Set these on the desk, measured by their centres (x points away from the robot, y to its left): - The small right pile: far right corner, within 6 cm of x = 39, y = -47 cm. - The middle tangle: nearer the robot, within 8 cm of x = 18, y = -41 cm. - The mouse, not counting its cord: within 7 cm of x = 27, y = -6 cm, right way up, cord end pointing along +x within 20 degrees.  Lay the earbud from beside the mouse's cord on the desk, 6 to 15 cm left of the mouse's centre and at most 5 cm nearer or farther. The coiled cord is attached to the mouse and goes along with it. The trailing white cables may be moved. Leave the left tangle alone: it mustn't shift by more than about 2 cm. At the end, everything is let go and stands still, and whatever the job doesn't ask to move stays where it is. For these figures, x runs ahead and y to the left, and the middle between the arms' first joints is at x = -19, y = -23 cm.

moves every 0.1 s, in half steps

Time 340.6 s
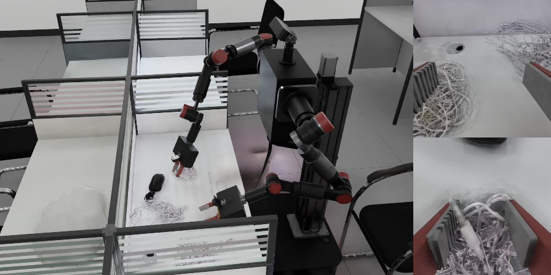C535 R464816635462590481456500590035e506699698 L497790538409539488488503599070e635774554

R500500500500500500464
R500500500500500500467
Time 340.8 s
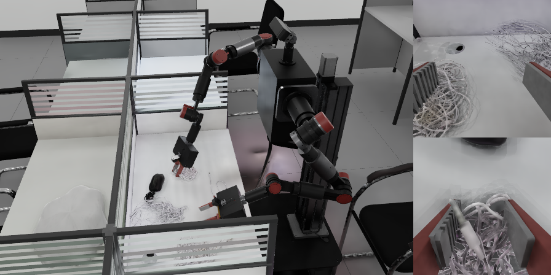C535 R464816634461590481456500590034e506700698 L497790538409539488488503599070e635774554

R500500500500500500467
R502500500500500500467
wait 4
R502482502
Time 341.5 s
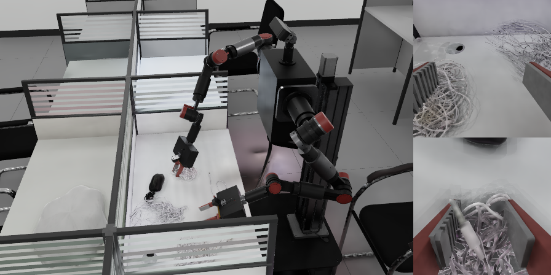C535 R464816635462590481456500590034e506699698 L497790538409539488488503599070e635774554

R505466503
R500452516500506500490
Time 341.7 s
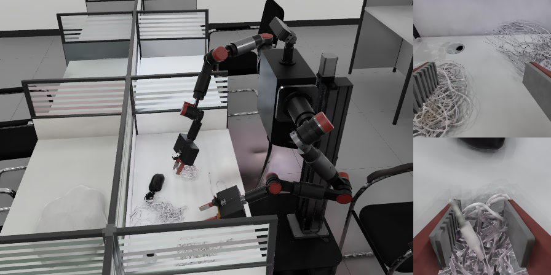C535 R465813635462590481456500590034e506696698 L497790538409539488488503599070e635774554

R494442529500510500490
R470462559500526500490
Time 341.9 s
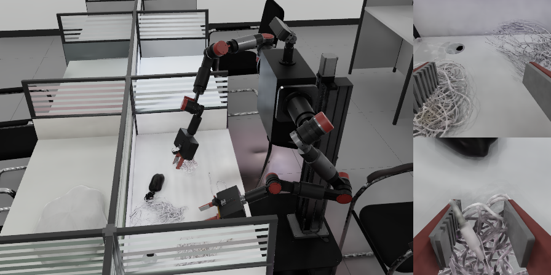C535 R464806639461591483462501593034e506689700 L497790538409539488488503599070e635774554

R449488586500544500490
R442498595500548502490
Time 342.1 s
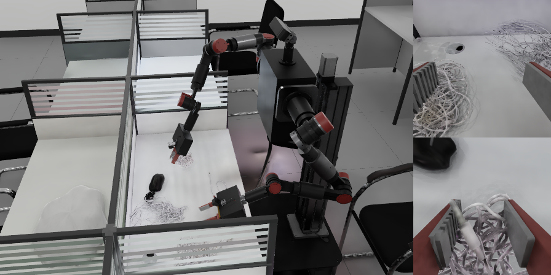C535 R458806649459591490479501598034e505687703 L497790538409539488488503599070e635774554

R444500594500548502490
R444502594502548500490e477510537
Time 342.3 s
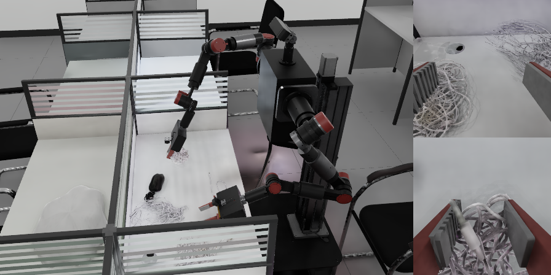C535 R452806660457590499498500600034e503687706 L497790538409539488488503599070e635774554

R447502596502548500490e475516542
R443502599500548500490
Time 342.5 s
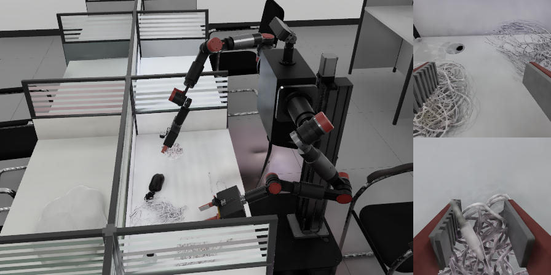C535 R446806670458590507516500599034e501689710 L497790538409539488488503599070e635774554

R445502596500548500490
R447502596500548500490
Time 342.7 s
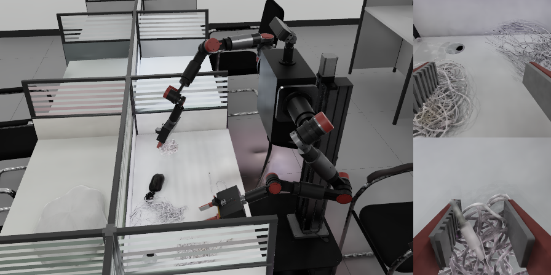C535 R440806680460590514534500594034e499691714 L497790538409539488488503599070e635774554

R445504598500548500490
R449512586500544500490
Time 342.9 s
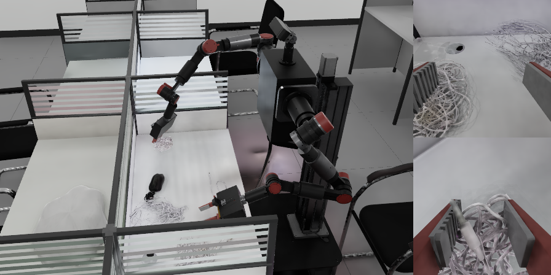C535 R434806691463590521550501587034e497694717 L497790538409539488488503599070e635774554

R460520574500540500490
R479534541500522500490
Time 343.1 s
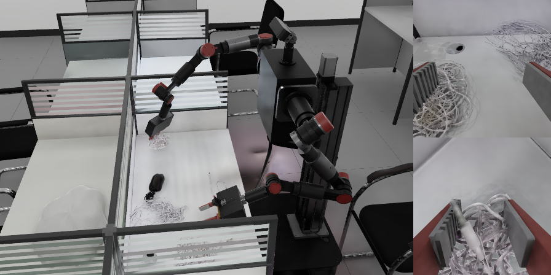C535 R429809698465590526561501579034e496700718 L497790538409539488488503599070e635774554

R496544513
R500538502
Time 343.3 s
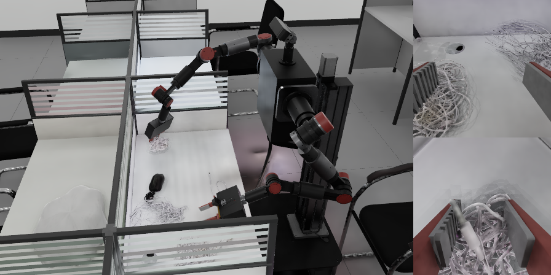C535 R430814699467591526562500578034e496704718 L497790538409539488488503599070e635774554

R502526500
R500512500
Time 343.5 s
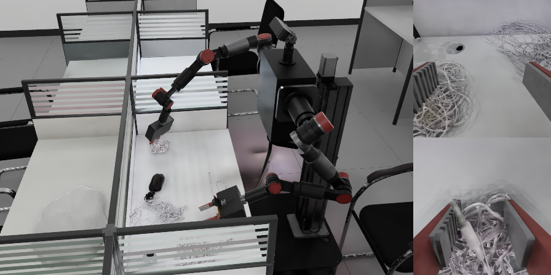C535 R430816699467591526562500579034e496706718 L497790538409539488488503599070e635774554

hold
hold
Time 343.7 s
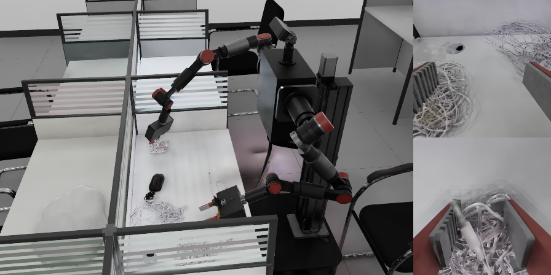C535 R430816699466591526562500579034e496706718 L497790538409539488488503599070e635774554

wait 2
R500500500500500500514
R500500500500500500513
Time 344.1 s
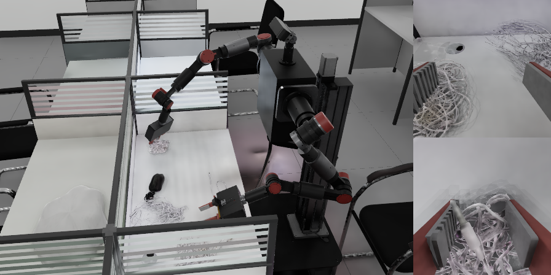C535 R430816699466591526562500579036e496706718 L497790538409539488488503599070e635774554

R500500500500500500509
hold
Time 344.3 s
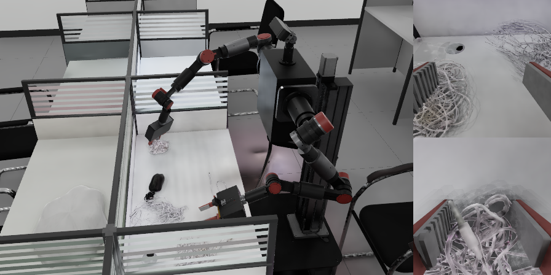C535 R430816699466591526562500579046e496706718 L497790538409539488488503599070e635774554

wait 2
R500480500 L485496510501504490500
R500462500 L472492520501508478500
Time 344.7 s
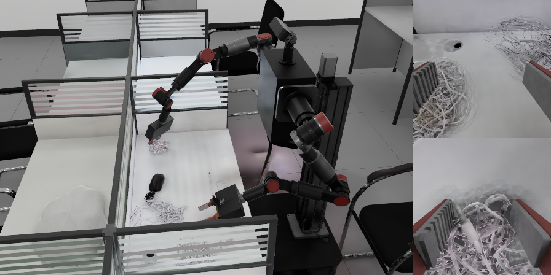C535 R430815699466591526561500579046e496705718 L496791539410543489489502599070e632775552

R506434497500496500500 L454480531504512467500
R512416496500492500500 L444480534504514457500
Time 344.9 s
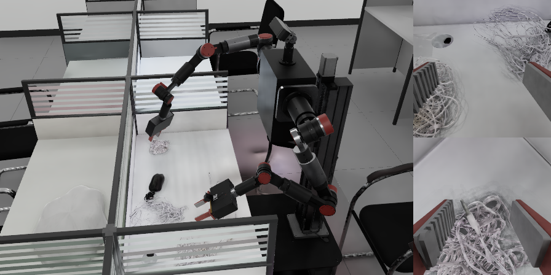C535 R431806698466590526560500580046e496696720 L490789543419558495495501600070e612781542

R525406489498482500500 L437474541502516457500
R538402483498474500500 L440476545504516457500
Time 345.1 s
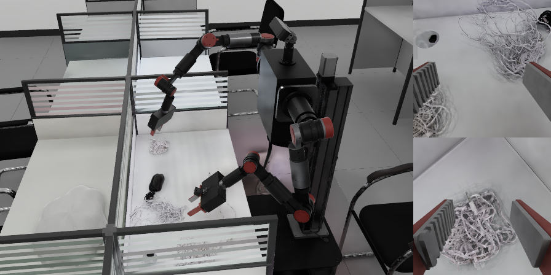C535 R435796697464591522553500585046e497685722 L484787548430571501501500600070e588781537

R544402482500470500500 L433480554504492471500
R542404482500470500500 L430486562502468486500
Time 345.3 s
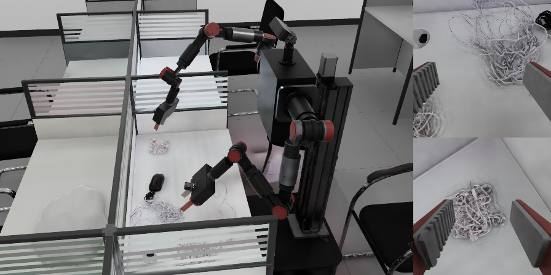C535 R439789695463591519545500589046e500676724 L479786552436577499498500600070e573779538

R542404482498470500500 L432496576503458492493
R544402482498470500500 L432502580503454494493
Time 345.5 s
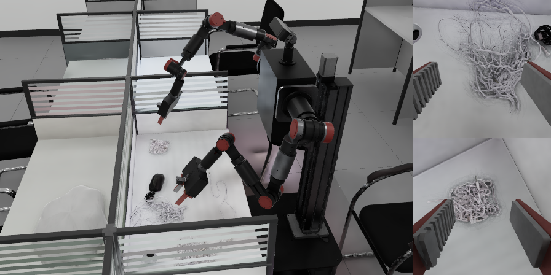C535 R445776693461591513532500595046e505663728 L470786562441580487477499597066e559777553

R540412482500474500500 L436502577501452494492
R538420485500476500500 L436504581501452494494
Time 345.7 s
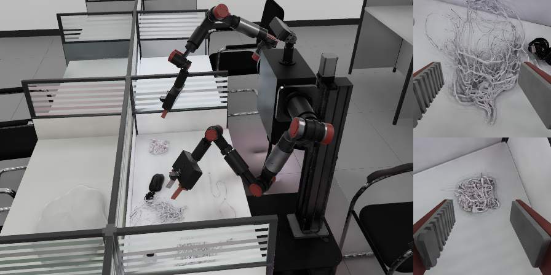C535 R449767691460591509522500598046e509656732 L463788570447582477459499591061e552772566

R529440488498482500500 L440504579501456496494
R519458491498488500500 L444504574503460495495
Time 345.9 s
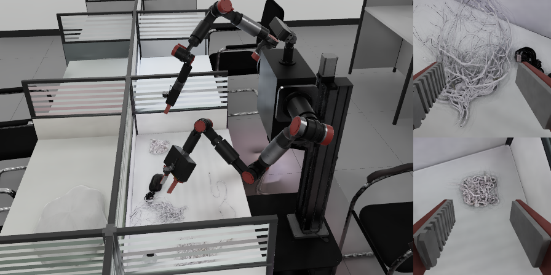C535 R452761690459591506516500599046e512652734 L457789579454583469444500583057e545766576

R506478497 L457500556503470495500
R502494500 L469498541502480498500
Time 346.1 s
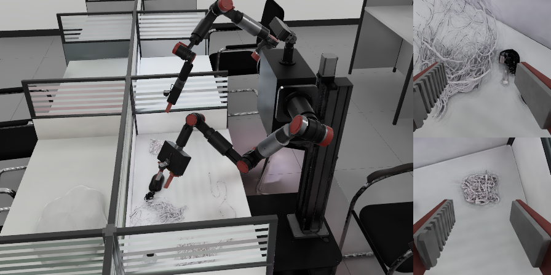C535 R453760689459591505514501599046e512651735 L454789584457584467438499578056e541760582

L484498518500490500500
L495496505
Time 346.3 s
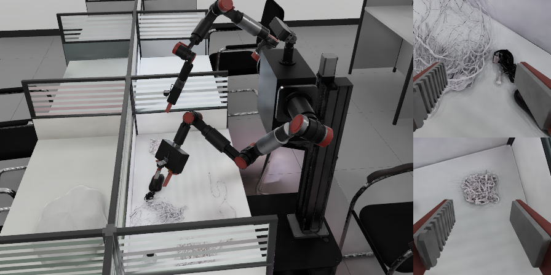C535 R453760689459591505514501599046e512651736 L452789587459584465434499575056e539757585

hold
hold
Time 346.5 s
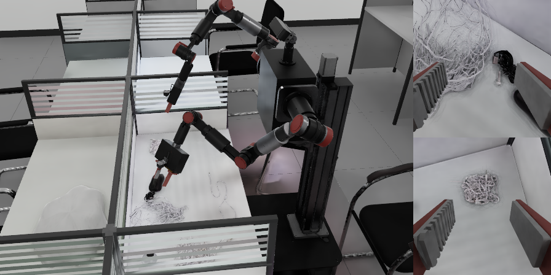C535 R453760689459591505514501599046e512651736 L452789587459584465434499575056e539757585

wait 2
L490518489
L481536478
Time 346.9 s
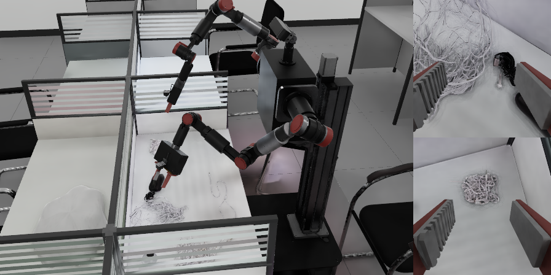C535 R453760689459591505514501599046e512651736 L450791585459584465434499575056e539757584

L474550469
L467558468
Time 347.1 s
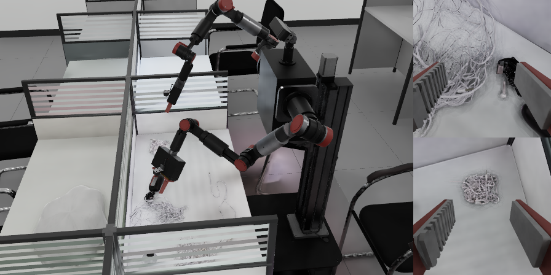C535 R453760689459591505514501599046e512651736 L447797582459584465434499575056e539758582

L470556472
L475548477
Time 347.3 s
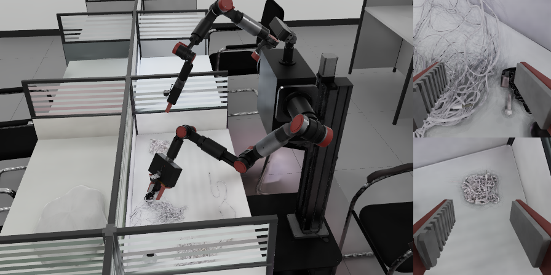C535 R453760689459591505514501599046e512651736 L444803579459584465434500575056e538758580

L479542481
L481540482
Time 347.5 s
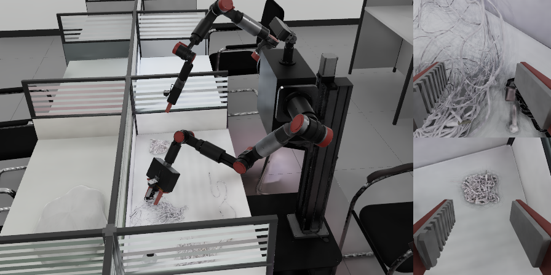C535 R453760689459591505514501599046e512651736 L442807577459584465434500575056e537758578

L486528488
L488520489
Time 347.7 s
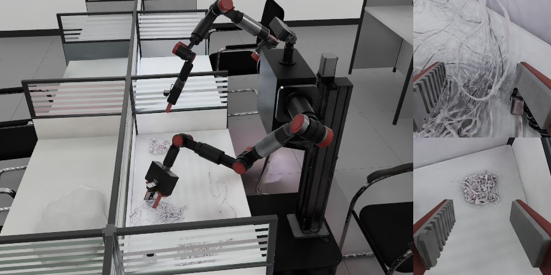C535 R453760689459591505514501599046e512651736 L441811576459584465434500575056e537757577

L493510495
hold
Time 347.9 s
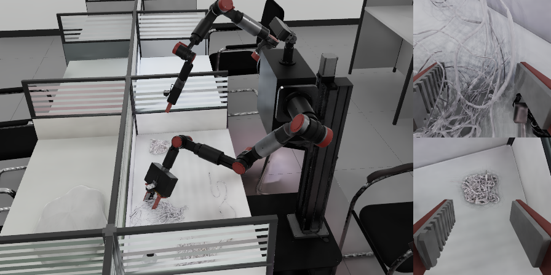C535 R453760689459591505514501599046e512651736 L440812575459584465434500575056e536757577

hold
hold
